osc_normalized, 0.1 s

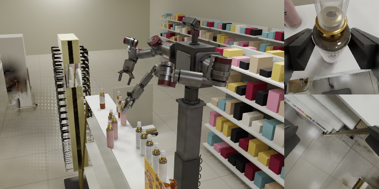R 323 -468 134, 32 1 -95, 60 -78 20, 82. L 471 19 107, 60 -7 -79, -13 -99 -1, 40. Camera 942 1675 848, -32 -88 -34, -94 34 0

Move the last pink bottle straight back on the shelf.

[0.000, 0.000, 0.000, 0.000, 0.000, 0.000, -0.99, 0.000, 0.000, 0.000, 0.000, 0.000, 0.000, 1.00]
